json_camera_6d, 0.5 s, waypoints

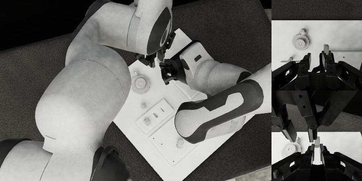R 94 -79 1049, -48 -23 85, 75 -60 27, 12. L 60 -92 1009, 8 44 89, 77 -60 23, 27. Camera 1033, 0 -36 -93
{"right": {"position": [0.094, -0.079, 1.049], "rotation": [-0.452, -0.764, -0.461, 0.751, -0.604, 0.266], "gripper": 0.012}, "left": {"position": [0.060, -0.092, 1.009], "rotation": [-0.639, -0.665, 0.387, 0.765, -0.601, 0.231], "gripper": 0.027}}

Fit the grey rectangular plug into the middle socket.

{"right": {"position": [0.094, -0.065, 1.037], "rotation": [-0.459, -0.763, -0.455, 0.765, -0.600, 0.235], "gripper": 0.000}, "left": {"position": [0.066, -0.106, 1.019], "rotation": [-0.635, -0.657, 0.405, 0.767, -0.599, 0.232], "gripper": 0.027}}
